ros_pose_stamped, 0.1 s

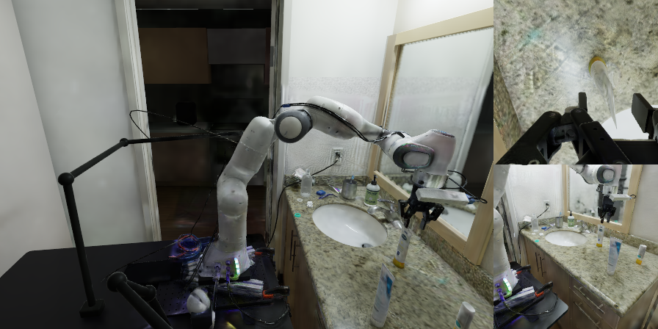R 651 -167 192, -1 3 -100, -94 33 2, 50. Camera -60 -880 704, 13 94 -33, 99 -13 0
pose: {position: {x: 0.6505, y: -0.1666, z: 0.1915}, orientation: {x: -0.580, y: 0.815, z: 0.018, w: 0.004}}
gripper: {position: 0.0496}

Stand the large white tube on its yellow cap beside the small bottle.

pose: {position: {x: 0.6500, y: -0.1590, z: 0.1975}, orientation: {x: -0.576, y: 0.818, z: 0.002, w: 0.002}}
gripper: {position: 0.0497}
